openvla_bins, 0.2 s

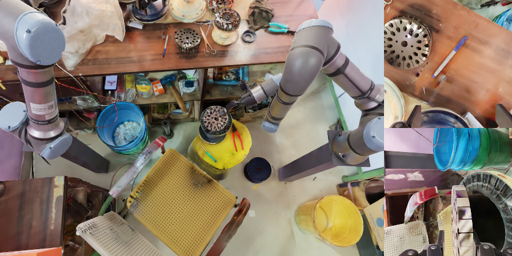R 155 -71 1235, -83 47 31, 41 13 90, 33. L -162 -517 1099, -2 34 94, -84 50 -20, 88. Camera 1063, 1 -33 -94

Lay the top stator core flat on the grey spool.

128 130 133 128 128 128 145 128 128 128 128 128 128 254
